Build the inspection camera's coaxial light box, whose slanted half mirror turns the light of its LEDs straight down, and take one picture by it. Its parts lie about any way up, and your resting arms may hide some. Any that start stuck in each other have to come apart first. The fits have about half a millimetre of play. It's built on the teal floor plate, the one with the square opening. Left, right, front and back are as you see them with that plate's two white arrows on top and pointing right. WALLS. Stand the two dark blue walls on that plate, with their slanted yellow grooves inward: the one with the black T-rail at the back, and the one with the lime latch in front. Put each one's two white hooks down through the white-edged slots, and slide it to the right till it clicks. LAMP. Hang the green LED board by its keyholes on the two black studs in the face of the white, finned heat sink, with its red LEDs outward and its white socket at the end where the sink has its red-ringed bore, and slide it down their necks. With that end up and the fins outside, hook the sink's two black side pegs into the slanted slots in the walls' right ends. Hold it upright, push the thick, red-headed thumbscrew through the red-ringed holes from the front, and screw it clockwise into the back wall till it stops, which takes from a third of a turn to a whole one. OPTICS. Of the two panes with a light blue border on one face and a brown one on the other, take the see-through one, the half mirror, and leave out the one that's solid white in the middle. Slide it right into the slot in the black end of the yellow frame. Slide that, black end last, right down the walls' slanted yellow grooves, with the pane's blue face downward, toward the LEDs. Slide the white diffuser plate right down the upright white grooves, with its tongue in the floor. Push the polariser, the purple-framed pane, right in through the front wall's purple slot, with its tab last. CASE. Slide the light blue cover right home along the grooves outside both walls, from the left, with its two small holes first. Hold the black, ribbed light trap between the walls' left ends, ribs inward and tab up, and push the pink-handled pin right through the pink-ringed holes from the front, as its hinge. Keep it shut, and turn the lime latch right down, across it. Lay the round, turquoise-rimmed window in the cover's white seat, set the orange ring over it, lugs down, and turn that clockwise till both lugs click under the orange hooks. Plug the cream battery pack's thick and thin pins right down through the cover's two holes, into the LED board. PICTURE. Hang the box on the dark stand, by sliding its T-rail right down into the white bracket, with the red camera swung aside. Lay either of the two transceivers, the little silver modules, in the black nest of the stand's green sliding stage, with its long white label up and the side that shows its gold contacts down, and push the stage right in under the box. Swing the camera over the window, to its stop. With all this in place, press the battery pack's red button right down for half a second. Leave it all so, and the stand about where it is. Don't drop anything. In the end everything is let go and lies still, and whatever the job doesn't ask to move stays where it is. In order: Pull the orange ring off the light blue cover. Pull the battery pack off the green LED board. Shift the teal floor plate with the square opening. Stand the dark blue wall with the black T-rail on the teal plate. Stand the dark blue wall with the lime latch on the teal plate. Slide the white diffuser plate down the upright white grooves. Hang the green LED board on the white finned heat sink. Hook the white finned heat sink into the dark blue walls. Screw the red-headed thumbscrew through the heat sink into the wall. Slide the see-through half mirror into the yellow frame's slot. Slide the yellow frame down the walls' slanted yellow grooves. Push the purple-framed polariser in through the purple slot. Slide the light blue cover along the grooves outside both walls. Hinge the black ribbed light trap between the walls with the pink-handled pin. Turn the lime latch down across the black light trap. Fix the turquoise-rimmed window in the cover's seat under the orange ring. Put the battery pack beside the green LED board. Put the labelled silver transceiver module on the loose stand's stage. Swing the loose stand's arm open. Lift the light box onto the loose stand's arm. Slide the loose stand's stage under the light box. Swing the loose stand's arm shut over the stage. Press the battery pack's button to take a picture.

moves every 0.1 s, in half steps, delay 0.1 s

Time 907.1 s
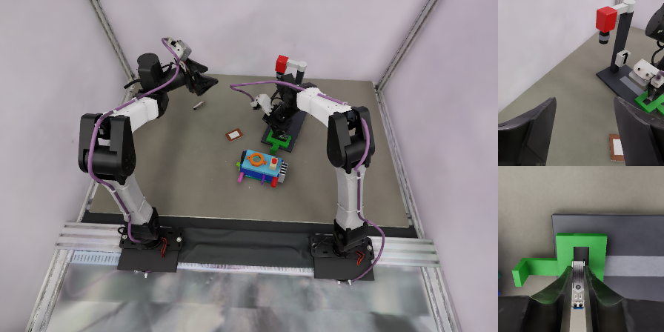C561 R529706401461591515540502592012 L472652423585500553553499415065

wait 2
R500506500500500498490
R502512500
R502516502500502496490
R502522504502502494490
R504524504502502494490
R504522506502502494490
R506524504500502494490
R506524502500502494490
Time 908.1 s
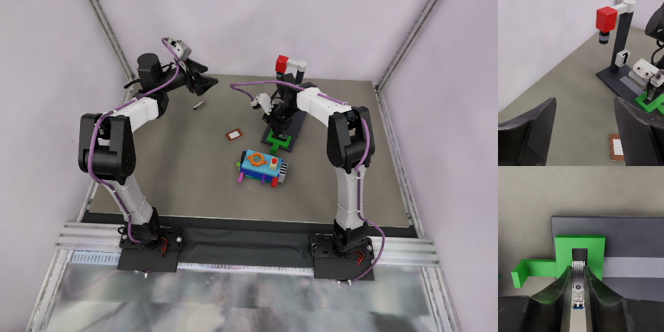C561 R528706401461591515540502592012 L472652423585500553553499415065

R506522502500502494490
R506520502500502494490
R506518502500502494490
R504518500
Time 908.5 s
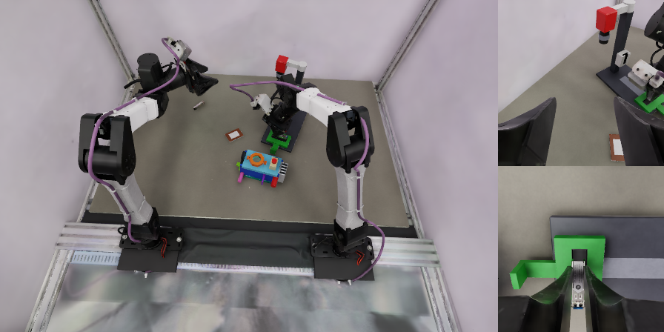C561 R529707401462591515540501592012 L472652423585500553553499415065

R504514500
R502508498
R500504496
R500504494
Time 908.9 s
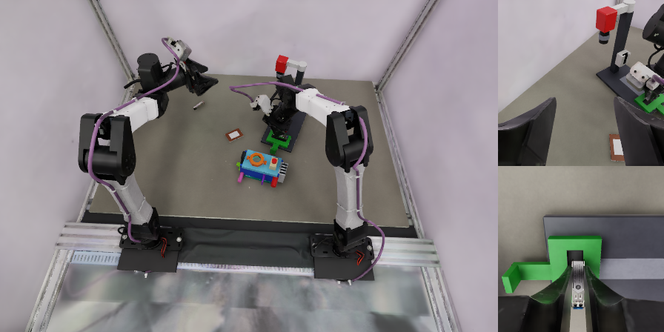C561 R529708402463592516540500591012 L472652423585500553553499415065

R498504492
R498504494
R498502494
hold
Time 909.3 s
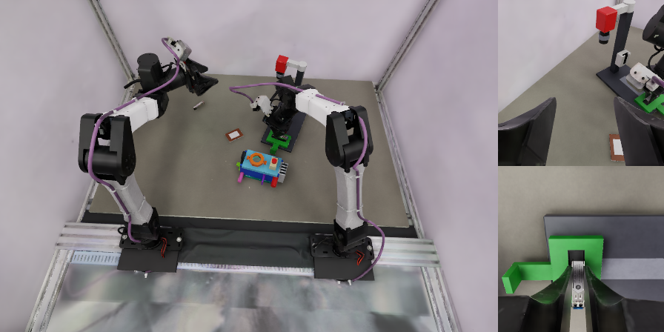C561 R529709402464592516540500591012 L472652423585500553553499415065

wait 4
R500502500
R498504500500498498490
R498504500
hold
hold
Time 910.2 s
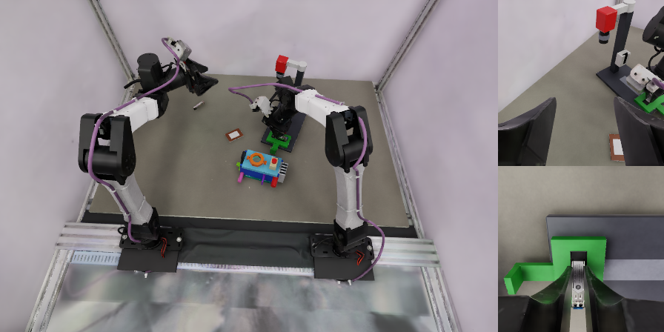C561 R529709401464592515540501592012 L472652423585500553553499415065

hold
hold
hold
hold
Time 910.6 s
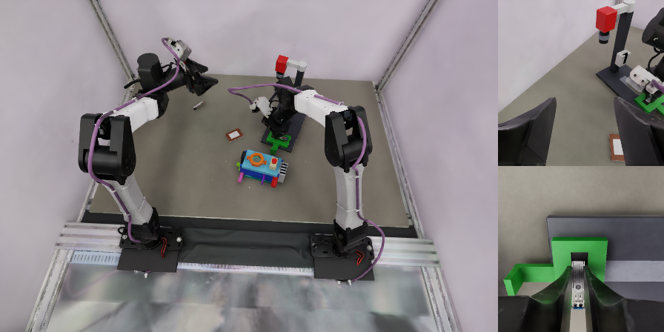C561 R529710401464592515540501592012 L472652423585500553553499415065

hold
R500496502
R500502502
R502506502
R498506504502500502490
R496506506
R494506506502500504490
R490504508502500506490
R488506509504500506490
R486506511504500508490
R486506509504500508490
R488506509502500508490
R490506504502500506490
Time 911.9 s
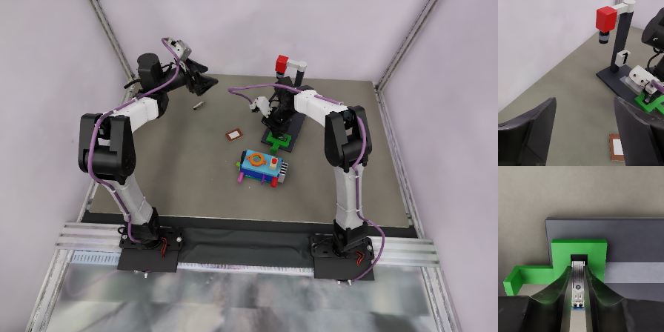C561 R528710402463592516540500592012 L472652423585500553553499415065

R490506500
R492506500
R492506500
R494506500
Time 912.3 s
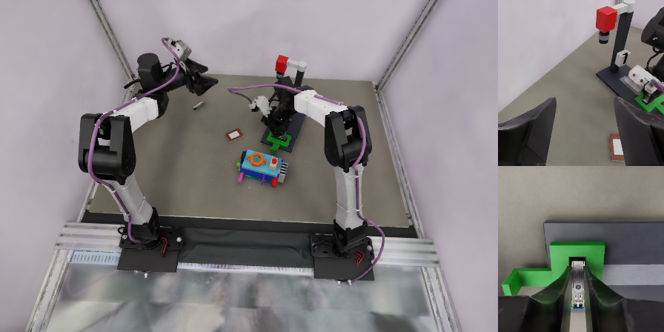C561 R528710403462591517540500592012 L472652423585500553553499415065

R496506498
R496506498
R496506498
R496506498
R496506498
R496506498
R496506498
R496506498
R496506498
R496506498498500502514
R496506498498500502512
R496506498498500502511
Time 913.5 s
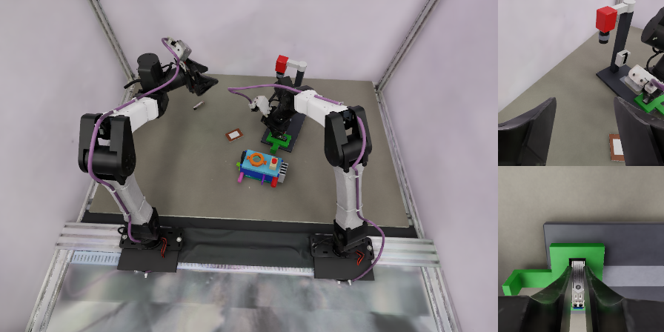C561 R527710403462591517540500592023 L472652423585500553553499415065

R500506496
R502506494
R504506492
R504506494
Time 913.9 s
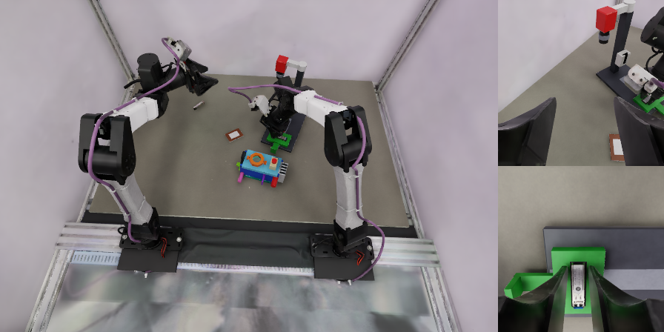C561 R527710403461590518540499592024 L472652423585500553553499415065

R504506494
R504506494
R504506494
R504506494
R504506494
R504506494
R504506494
R504506494
R504506494
R502506494
R502506494
R502506494
R502486494498500498540
R504466494498500498540
R502442494498500500540
R498416496500500502528
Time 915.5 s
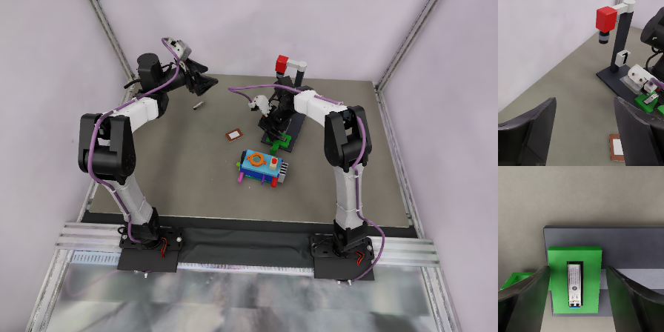C561 R528711401462592513540503592065 L472652423585500553553499415065

R484378505513502517523
R472348507523504531512
R464336496532506545500
R470346501534504540500
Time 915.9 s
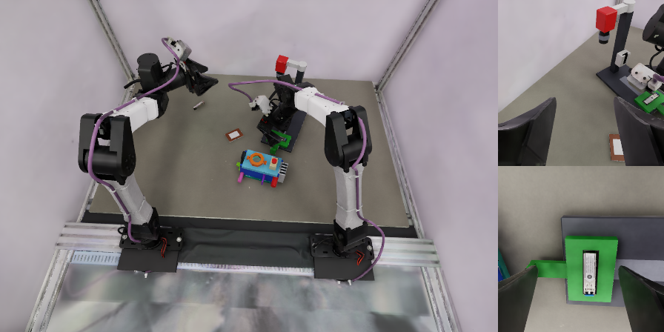C561 R527705397458590510541509591088 L472652423585500553553499415065

R468342502540504546500
R464348502542504552500
R463356484543502558500
R465354474545500560500
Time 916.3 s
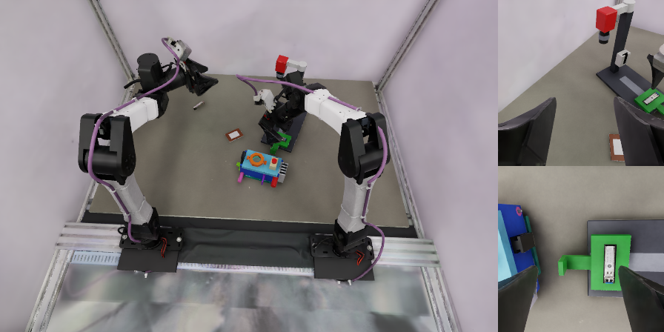C561 R523694389444581516542512590088 L472652423585500553553499415065

R467346478549498564500
R471354479549496560500
R475366477549496558500
R479382475546494552500
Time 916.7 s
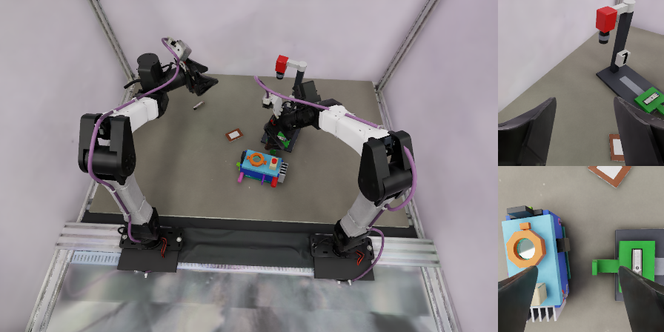C561 R521685379427565522539513591088 L472652423585500553553499415065

R483394469544492550500
R488402463546490548500
R490412456548488548500
R491414474544490540500
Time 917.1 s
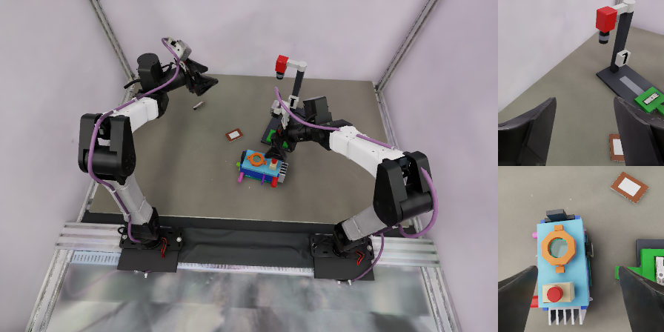C561 R520683368416550523534515593088 L472652423585500553553499415065

R491426486544490534500
R492436500541492530500
R498454496539494526500
R498456496537496522500
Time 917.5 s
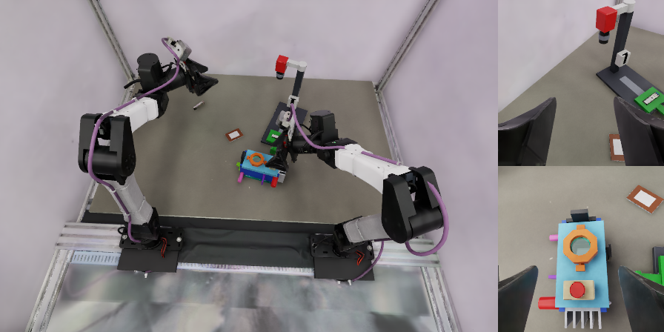C561 R520685362411540521529515595088 L472652423585500553553499415065

R496440508539498520500
R495436520539498518500
R495438526537500514500
R497446526533500512500
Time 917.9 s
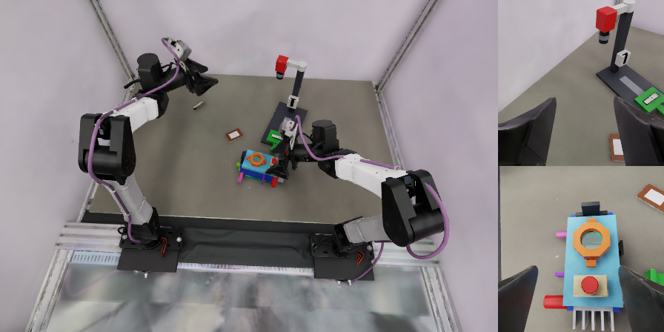C561 R519687359409535521527512596088 L472652423585500553553499415065

R499456526531502511500
R499460526529502511500
R499466526526502509500
R499462526526502509500
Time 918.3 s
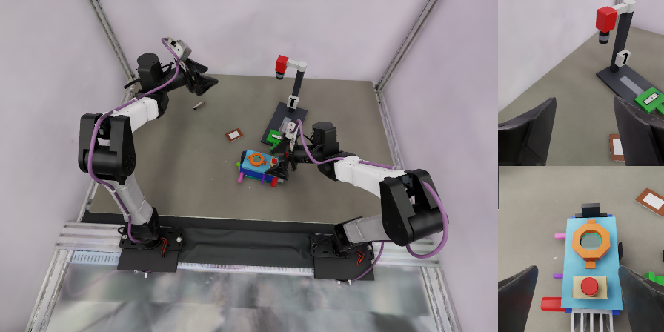C561 R519689359408534522527511596088 L472652423585500553553499415065

R499454526526502509500
R499448528526502509500
R499446528526502509500
R499448526524502509500
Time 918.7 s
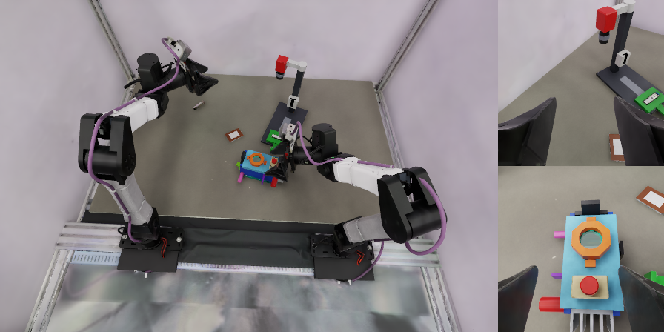C561 R519689359408533522527510596088 L472652423585500553553499415065

R499448526524502509500
R499452524522502507500
R499456518520500507500
R499464512516500505500
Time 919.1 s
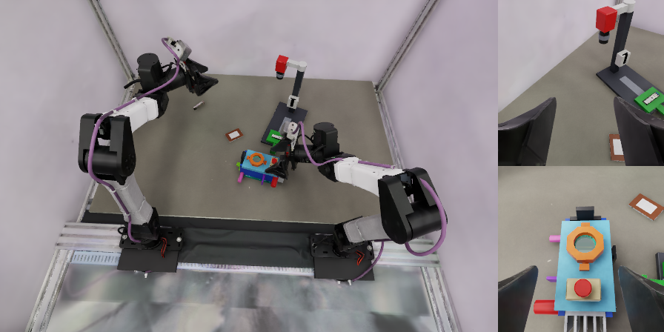C561 R519685362408529525527504596088 L472652423585500553553499415065

R498476510510500504500
R498490506
R498498504
hold
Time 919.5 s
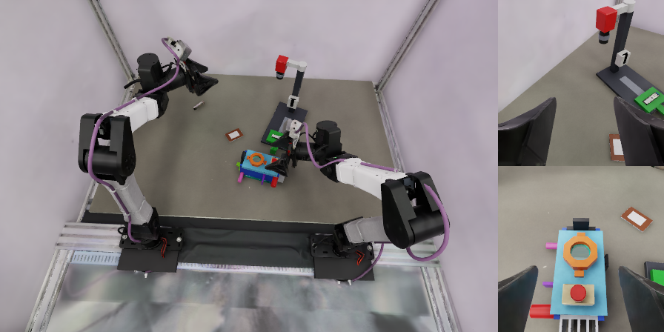C561 R519683362407527526527501596088 L472652423585500553553499415065

hold
hold
hold
R500506500
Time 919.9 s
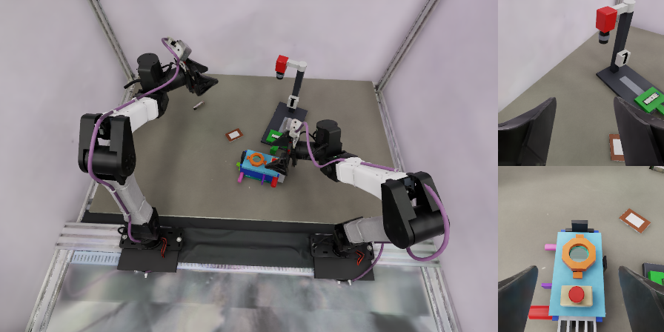C561 R519682363407526526527500596088 L472652423585500553553499415065

R500506500
R500526500
R502544500
R502542500
R504548496500502500500
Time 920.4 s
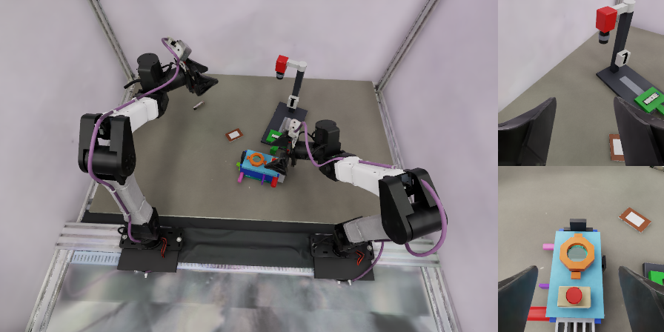C561 R519685364407527526527501596088 L472652423585500553553499415065

R504548492
R506548492
R506544492
R506534494
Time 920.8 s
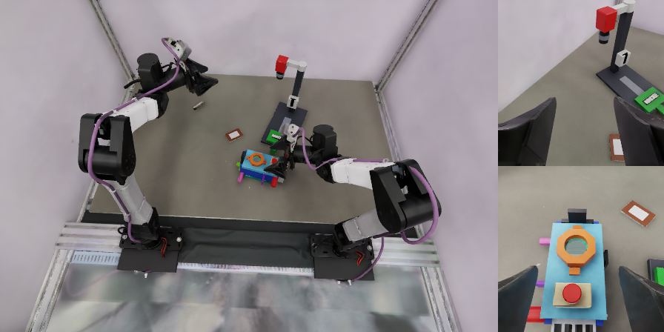C561 R519691364407527526527501596088 L472652423585500553553499415065

R506530494
R506532492
R507534488
R507534488
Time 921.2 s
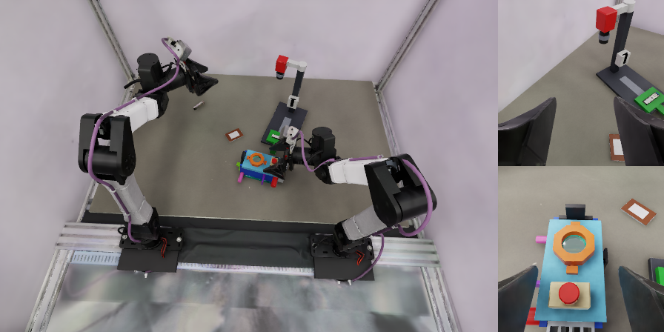C561 R519693364407526526527500596088 L472652423585500553553499415065

R507532488
R507528488
R507524488
R507518488
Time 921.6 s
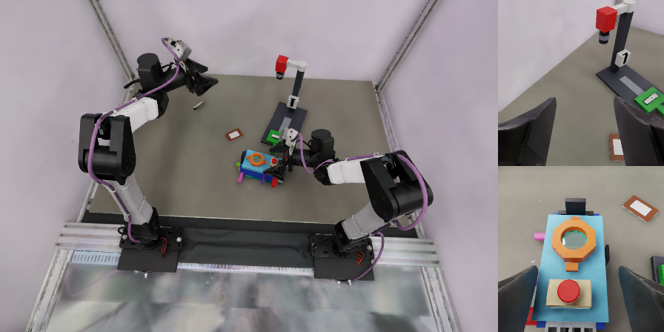C561 R519695364407526526527499596088 L472652423585500553553499415065

R507518488
R507520486494504498500
R507520486494504498500
R507518488494504498500
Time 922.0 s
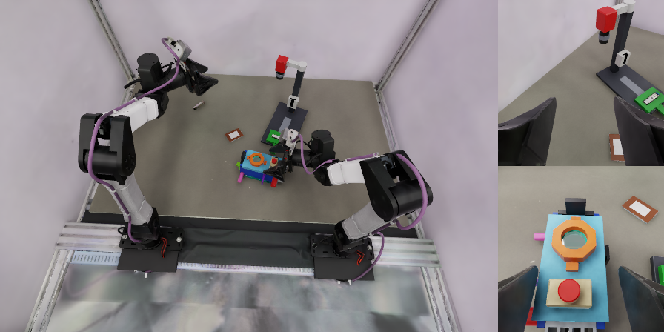C561 R519696363407526526527500596088 L472652423585500553553499415065

R504510496
R502502502
hold
hold
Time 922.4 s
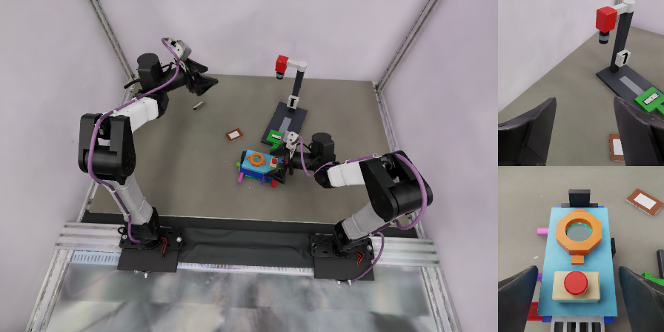C561 R519697363407526527528501596088 L472652423585500553553499415065

hold
hold
hold
R500500500500498500472
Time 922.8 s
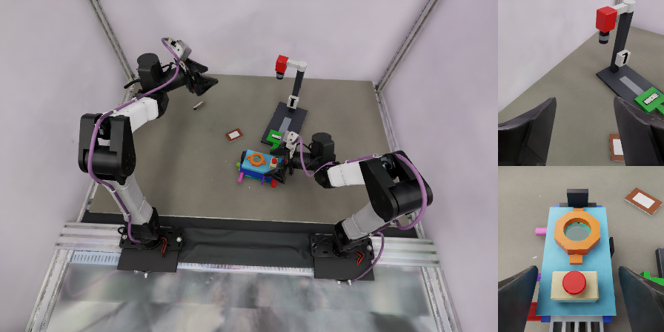C561 R519697363408527527529501596088 L472652423585500553553499415065

R500500498500498500472
R500500498500498500479
R500500500500500500488
R500500500500500500488
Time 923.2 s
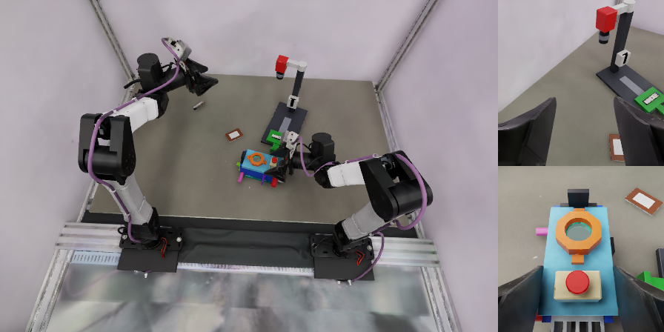C561 R519697363408527527529501596074 L472652423585500553553499415065

R500500500500500500488
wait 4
R500474494 L530506505498506500500
R500446490 L558514507496512502500
R499422486 L585520512496518502500
R496404492 L603530513494520504500
R490390504510496506490 L605548515490520506500
R485374523516494509490 L599560513488518507500
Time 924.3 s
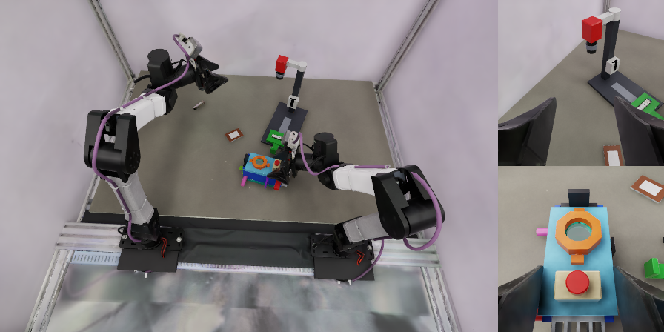C561 R522694358410534527532509594074 L485652423590501544544500410065

R482362533523494511490 L595556512490516506500
R482354533525494513490 L595554510492514506500
R481356529527492513490 L590550506492512506500
R483374523527492513490 L570544509494508506500
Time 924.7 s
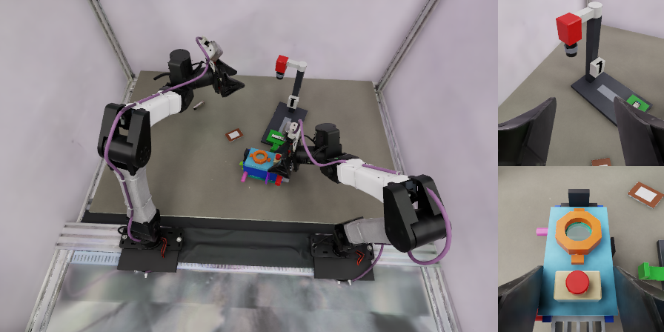C561 R522685360410535527532510594074 L499657422593504536536498407065

R483394519525492513490 L558542507494508506500
R485410517525492513490 L548540508496506506500
R483414517527492513490 L546538508496506504500
R483410519529492515490 L546540506496506504500
